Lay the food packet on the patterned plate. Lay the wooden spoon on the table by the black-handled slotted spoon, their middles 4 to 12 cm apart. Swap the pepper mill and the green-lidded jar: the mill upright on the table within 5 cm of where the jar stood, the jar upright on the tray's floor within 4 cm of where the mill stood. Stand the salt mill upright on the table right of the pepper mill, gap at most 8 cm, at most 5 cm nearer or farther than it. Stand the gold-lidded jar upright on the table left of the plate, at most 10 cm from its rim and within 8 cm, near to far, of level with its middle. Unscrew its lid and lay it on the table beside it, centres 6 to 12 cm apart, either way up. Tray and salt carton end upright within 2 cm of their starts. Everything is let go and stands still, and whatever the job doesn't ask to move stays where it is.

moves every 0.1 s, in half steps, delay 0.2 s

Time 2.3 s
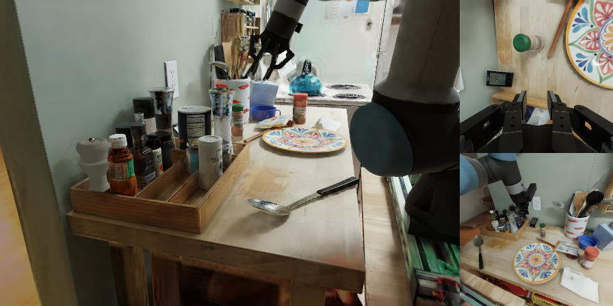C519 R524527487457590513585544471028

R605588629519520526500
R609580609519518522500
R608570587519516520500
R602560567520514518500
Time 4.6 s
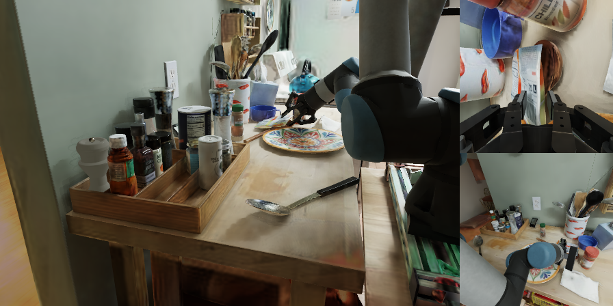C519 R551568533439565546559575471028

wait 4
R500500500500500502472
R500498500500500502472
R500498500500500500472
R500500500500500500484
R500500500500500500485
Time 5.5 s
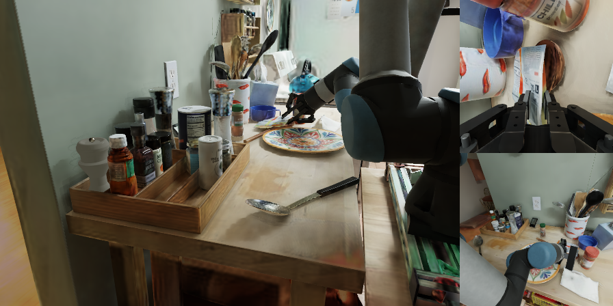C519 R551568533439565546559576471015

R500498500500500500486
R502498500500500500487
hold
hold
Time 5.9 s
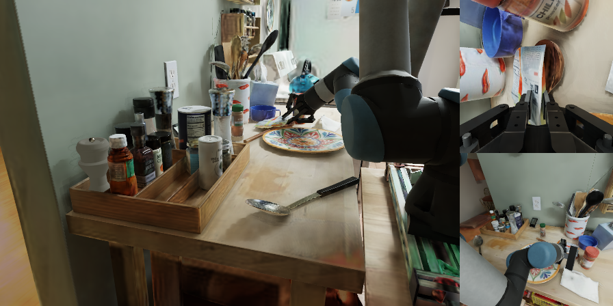C519 R551568533439565546559575471013

hold
hold
R508490486
R525468451498494498490
R544444407498486498490
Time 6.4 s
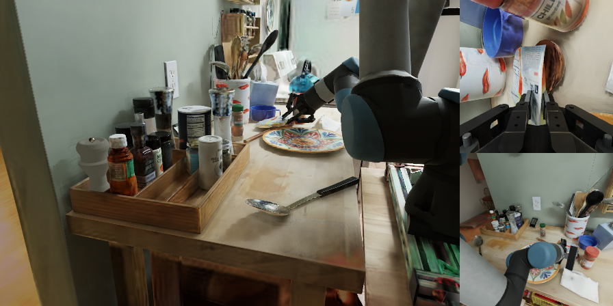C519 R551567532439565546559576471013

R547432375500482498490
R537442373502484502490
R520462404502490502490
R509484454
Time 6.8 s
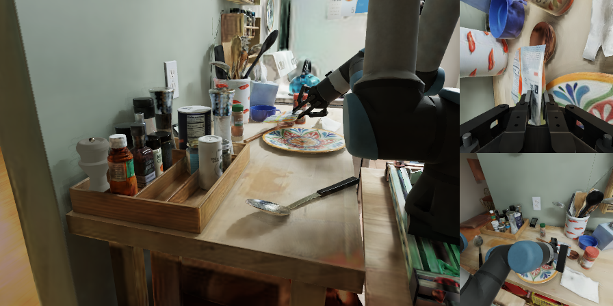C519 R558557513436566539562575476013

R502496486
hold
hold
hold
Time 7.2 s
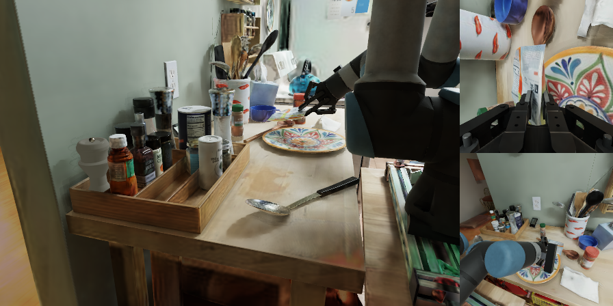C519 R559555507434565538562576478013

hold
R508508488
R527528465498496500490
R544548433498492498490
R550558411500490500490
R540552411502492500490
R526536437
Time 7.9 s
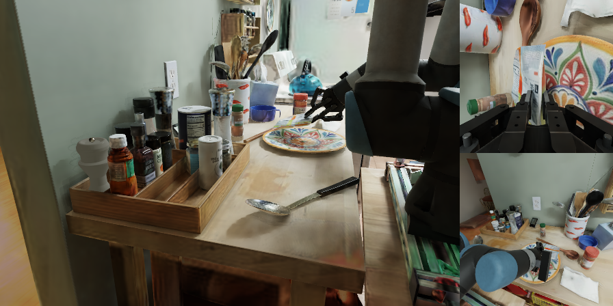C519 R567563495433565535563575480013

R511516470
R502504492
hold
hold
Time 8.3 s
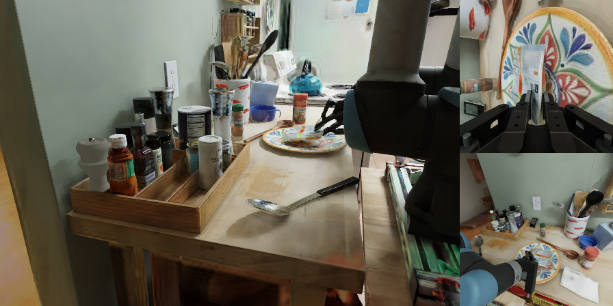C519 R569566489432565535563575481013

hold
R500498500500500500517
R500498500500500500517
R508490496500500500517
R514482492500500500509
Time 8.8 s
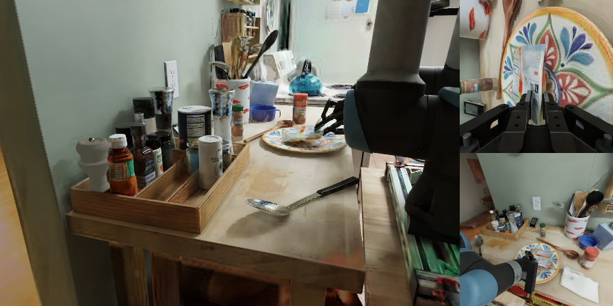C519 R569566489432565534563575481025

R520474491
R520476491
R522476491
R522476493
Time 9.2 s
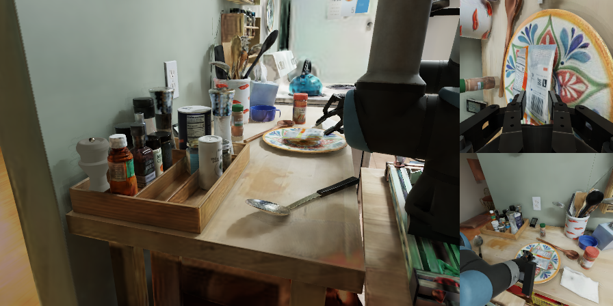C519 R572562487432565534563576481030

R514482496
R508492500
R502498502
hold
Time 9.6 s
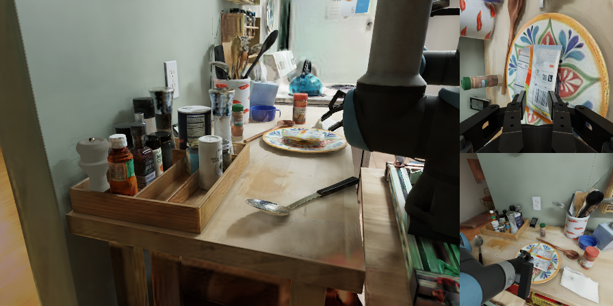C519 R574560486432565534563575481030

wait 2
R502500506498500500500
R500498516492498496500
R497496532482496492500
R491492548472496483500
R484486564467498479500
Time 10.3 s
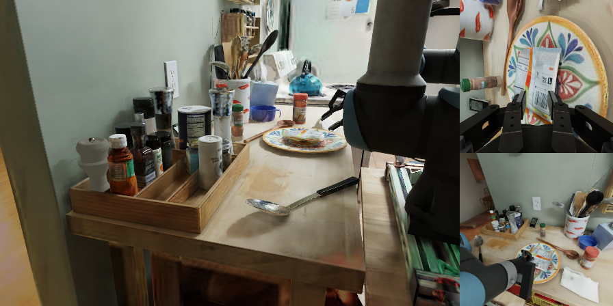C519 R574559489434568531565573479030

R472478575467502473500
R460466587469504467500
R446456593471508463500
R432444594475510461500
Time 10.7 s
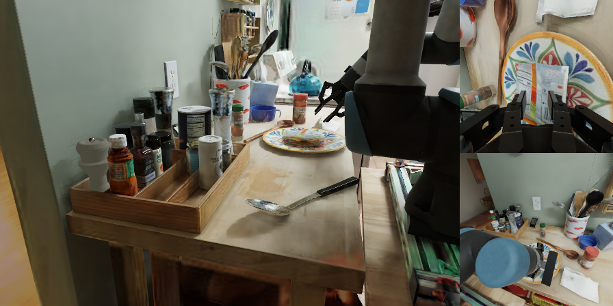C519 R569554504449585514577552463030

R418438588483514464500
R410432580491514464500
R408432568497514468500
R417438554499514474500
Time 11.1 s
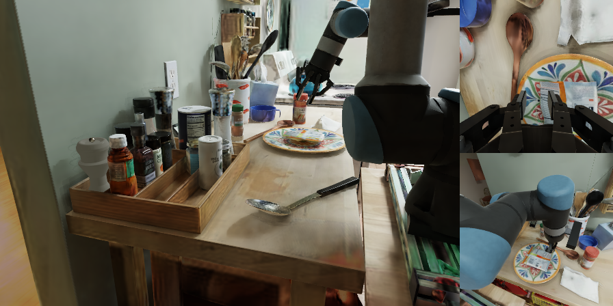C519 R555542520471595509583529452030

R431452536500512482500
R453470521500508488500
R478490507
R492500502
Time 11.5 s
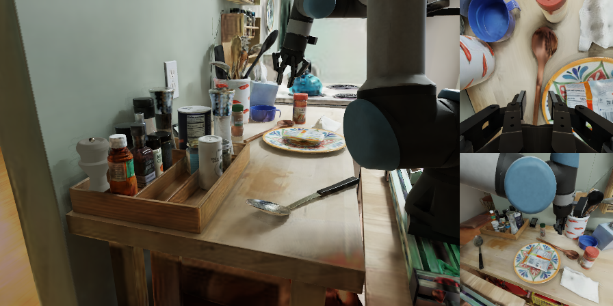C519 R544533527483598511582520447030

R498504500
R498504500
R498504500
R498504500
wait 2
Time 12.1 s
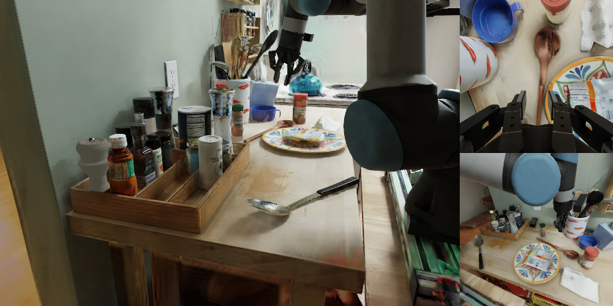C519 R544533527484598511582520447030

hold
hold
R498500500500500500540
R498500500500500500540
R500500500500500500540
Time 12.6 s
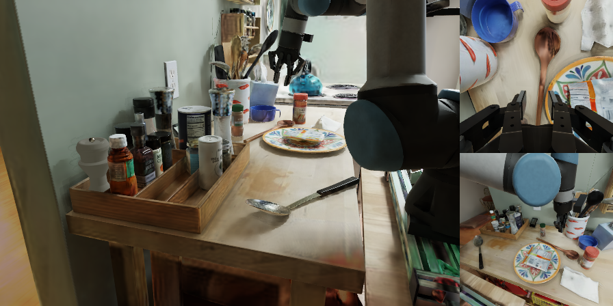C519 R544533527484598511582520447030

R500498500500500500540
R500498500500500500530
R500500500500500500519
R500500500502500500506
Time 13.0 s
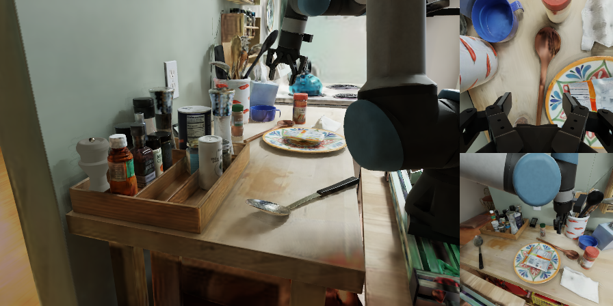C519 R544533527484598510582519447079

hold
hold
hold
hold
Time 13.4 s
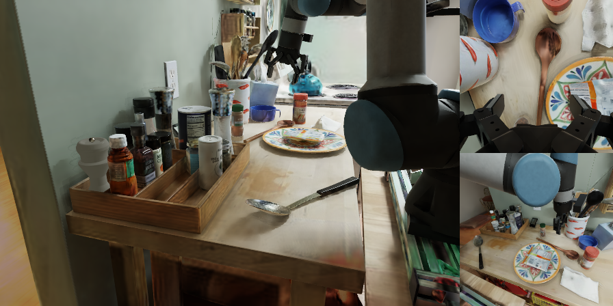C519 R544533527484598511582520447085

R506520510502500496500
R517570536506504484500
R530634565513508468500
R538680579517512456500
R540690571521512455500
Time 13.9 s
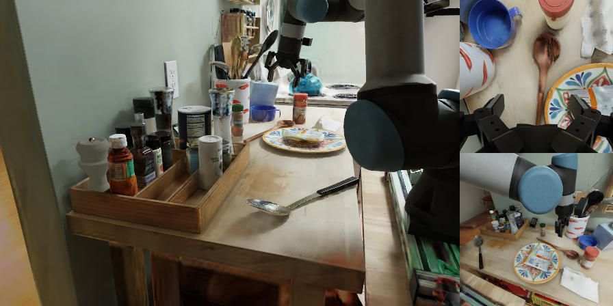C519 R547548535496598517583513445085

R535664551519512460500
R523612527515508472500
R510554508506504488500
R502518498
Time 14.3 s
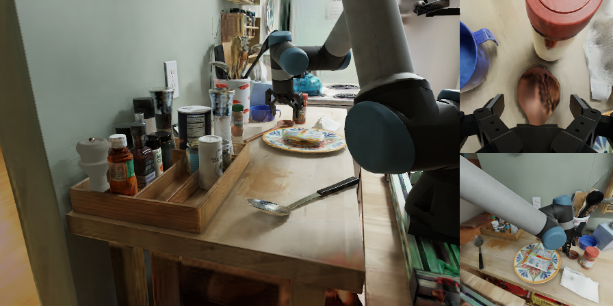C519 R553573544519594527581501441085

R500506496
R502504498
hold
hold
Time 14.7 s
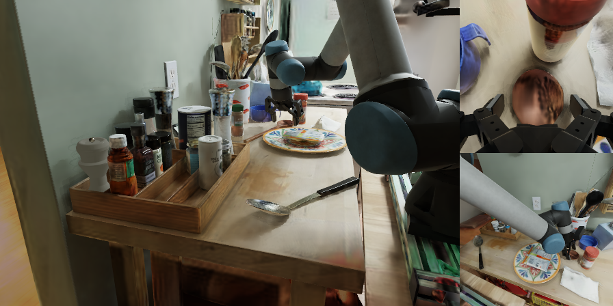C519 R553575544520594528580501441085

R502500500500500500460
R502498500500500500460
R502498500500500500460
R502498500500500500460
R502498500500500500460
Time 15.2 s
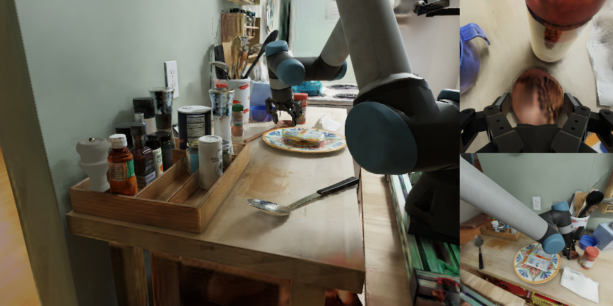C519 R553575544520594528580501441062

R502498500500500500460
R498482494500500500460
R494450484
R495438480
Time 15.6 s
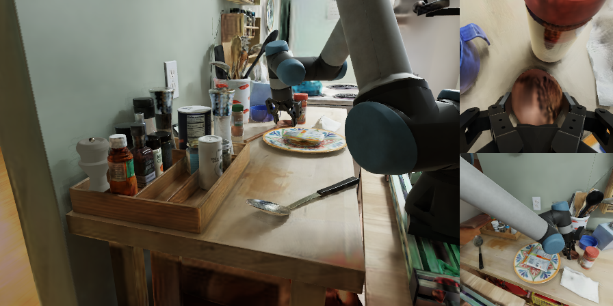C519 R553575543520594528580501441062

R494458488
R496486496
R496498500
R496498500
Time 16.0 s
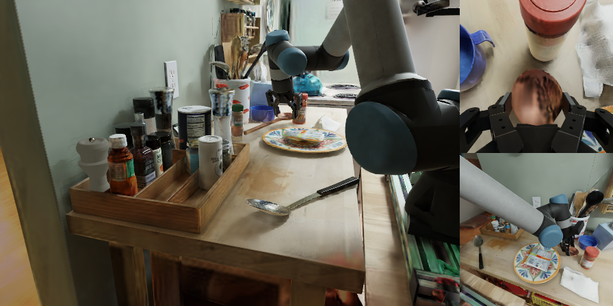C519 R553567541520594528580501441062

R496496500
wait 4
R498494490500502500490
R499480458
R498462410500504500490
R499448364
R502446328500506500490
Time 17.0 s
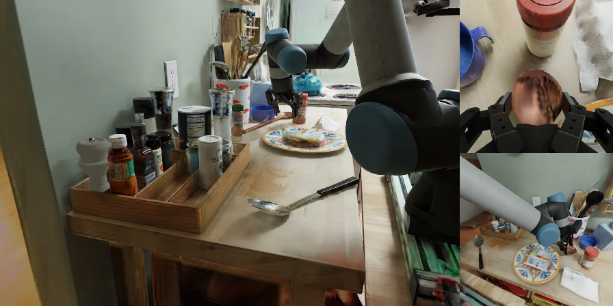C519 R552562531520594527580500439062

R509452302
R515464288500506500490
R523480287
R527496299500506500490
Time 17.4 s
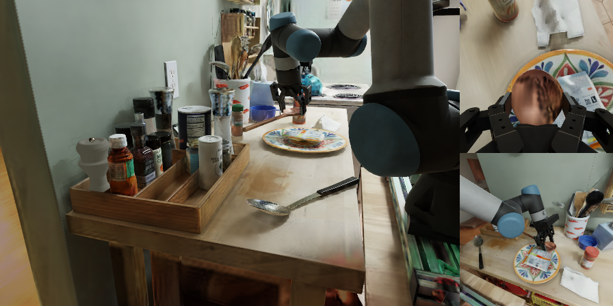C519 R553555500521594527578500437062

R528508327
R525512365
R518512414500502500490
R509508462
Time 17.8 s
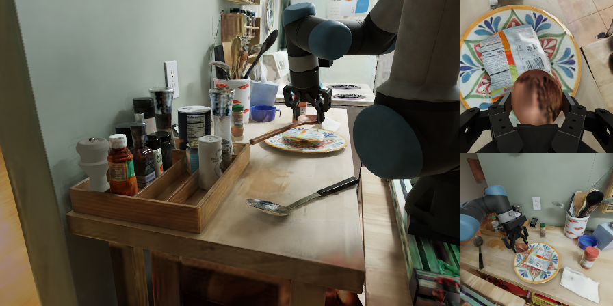C519 R558555467522594526576501435062

R502506490
R500504498
R500504496
R502504498
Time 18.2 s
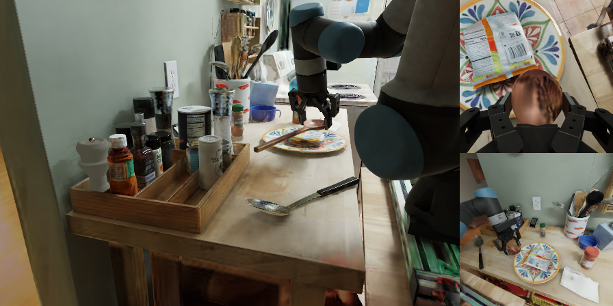C519 R559555463522594526576501435062

R502502498
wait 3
R490510488
R465534453498502500490
R438562408498504500490
R427580370498506500490
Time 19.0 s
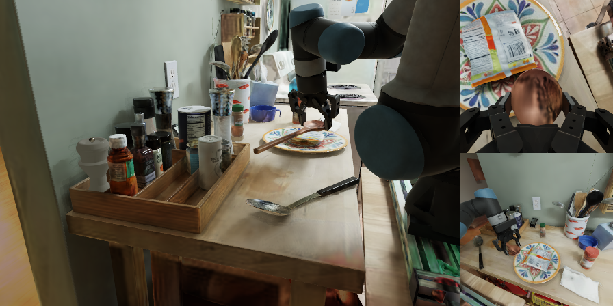C519 R557558460522594526576501434062

R438580358
R457568369502504500490
R476546409
R491522458
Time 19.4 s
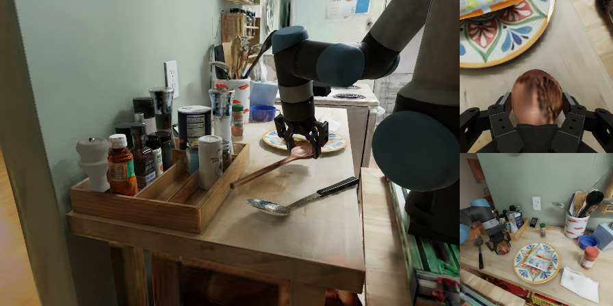C519 R546571436523594525574500432062

R498506490
hold
hold
hold
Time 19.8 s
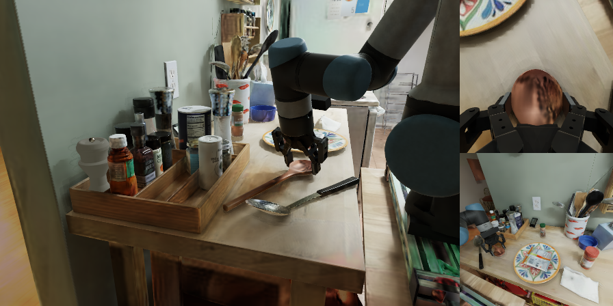C519 R545574430523594525573501432062

R500498500500502500522
R500498500500502500522
R500486502500500500522
R498474502500500500517
R498464502500500500505
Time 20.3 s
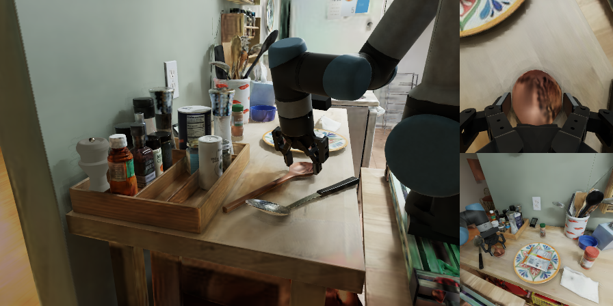C519 R545574430523594525573500431080

R498474502
R498486502
R498496502
R498498502
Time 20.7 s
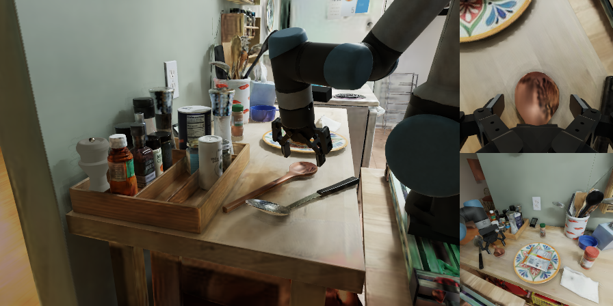C519 R545570430523594525573500431085

R498496502
hold
hold
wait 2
R488492512498500502500
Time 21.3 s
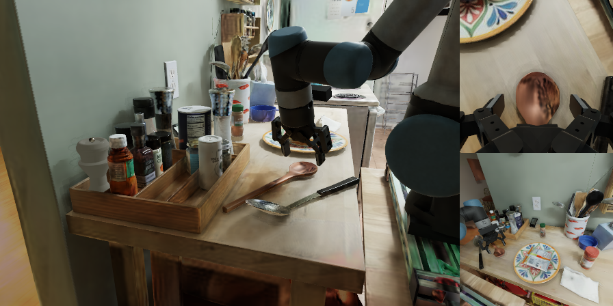C519 R545569430523594525573500431085

R459468539490502508500
R426434574482504516500
R407400600475504523500
R409380606475504525500
R428382590477504523500
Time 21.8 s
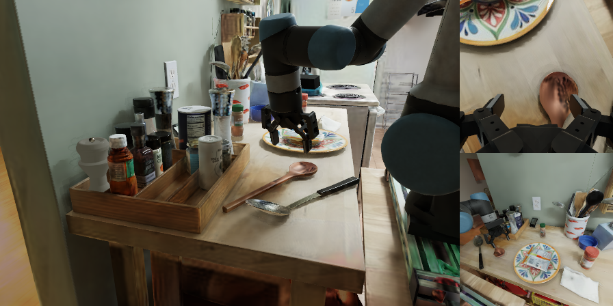C519 R533559441515598516572500430085

R456416561486504516500
R483462528494502508500
R498492508
hold
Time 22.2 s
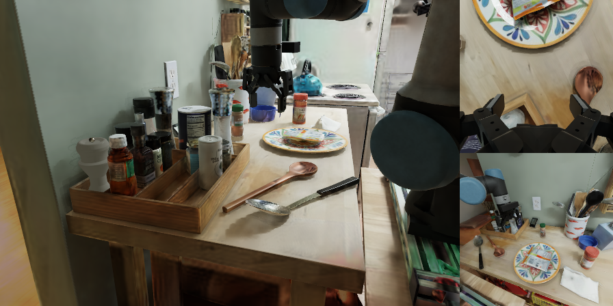C519 R523542454504600506570501429085

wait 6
R484488498496500504500
R438454490488502512500
R386410481479504523500
R357376466473504527500
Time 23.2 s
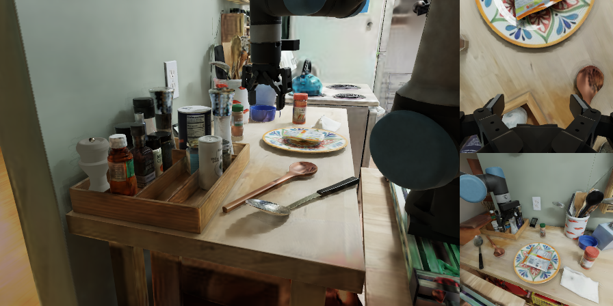C519 R520539454502600503570501428085

R365372457473504527500
R405402464480502517500
R455454479490502510500
R486488494
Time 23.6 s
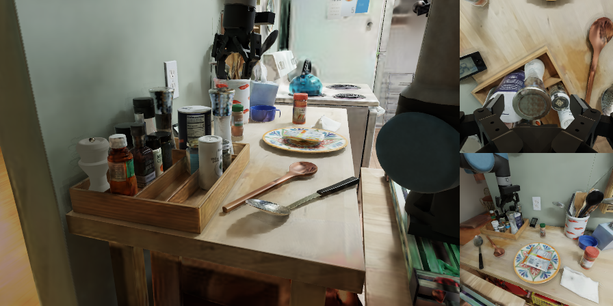C519 R497518447485598487568501426085

hold
hold
hold
hold
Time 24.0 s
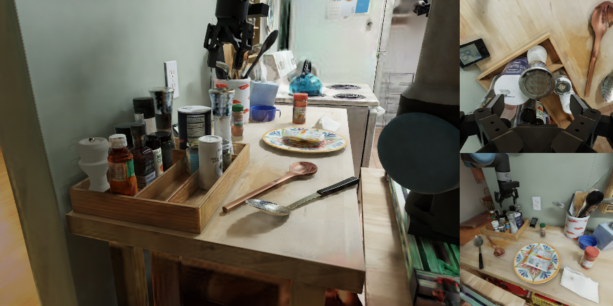C519 R495516446484598486567500426085

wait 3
R498532500
R494590496
R494614492
R496576492
R500524496
hold
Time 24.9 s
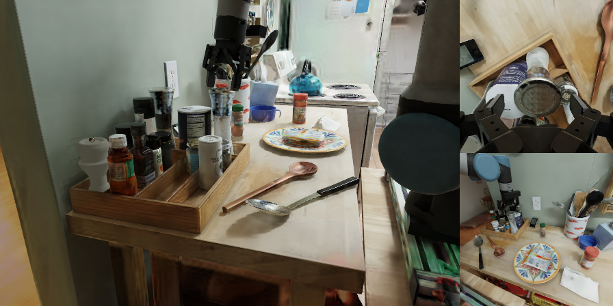C519 R494531446484598486567501426085

hold
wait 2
R502502498500500498460
R502502498500500498460
R502500500500500500460
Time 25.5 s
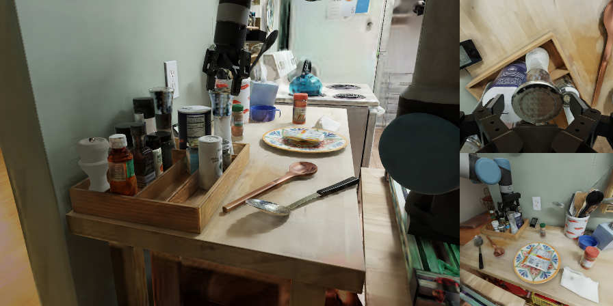C519 R494531445484598486567500426076

R500500500500500500460
R500500500500500500460
R500500500500500500460
R500500500500500500460
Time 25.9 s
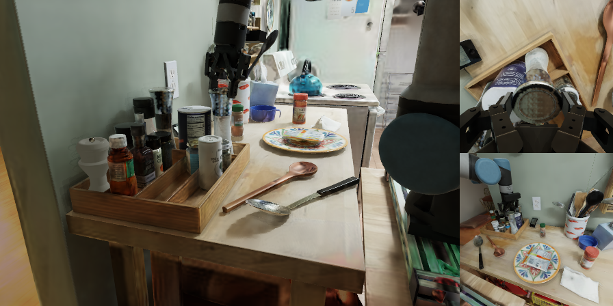C519 R494531445485598486568500426061

hold
R504468500500506500490
R508406498500518500490
R510378494500524500490
R506416496502516500490
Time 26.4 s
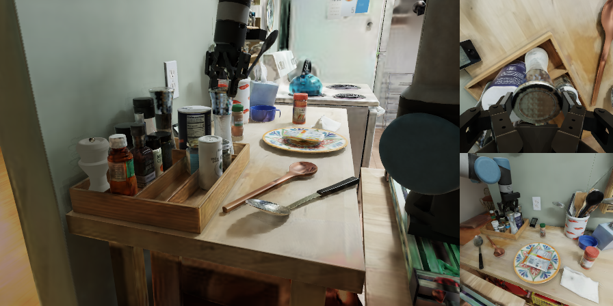C519 R495526445484598486565500424061

R504470500
R500494504
R500494502
R500494502
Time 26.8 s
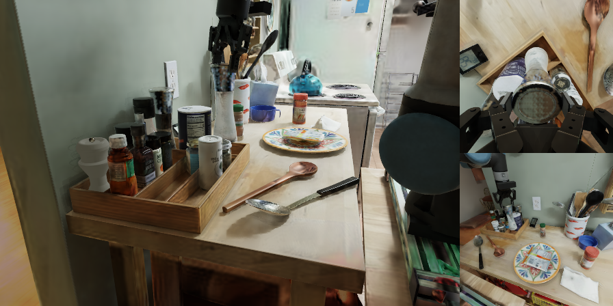C519 R496516444484598488559500419061

R500494502
R500496502
R500496502
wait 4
R505490528500504502490
R524470597500516502490
R559444686500530500490
